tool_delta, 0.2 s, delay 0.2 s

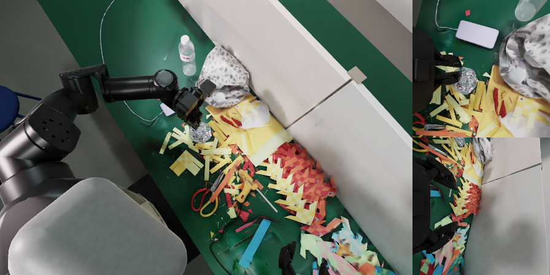R 307 699 -175, 50 58 64, 79 1 -62, 92. L -60 899 273, 0 100 -1, 78 0 -62, 9. Camera 940, 0 97 24, 100 0 0

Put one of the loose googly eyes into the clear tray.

L512526512500500501491
